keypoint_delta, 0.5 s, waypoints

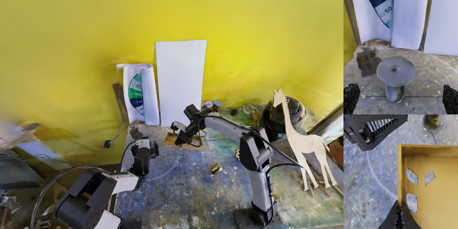R 19 675 415, -65 73 -20, 14 38 91, 3. L -155 693 423, -7 32 94, 100 -2 8, 93. Camera 810, -1 73 68, 100 2 0

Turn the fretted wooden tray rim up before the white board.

R479563495518525539509509534 L495504506499509500490504495
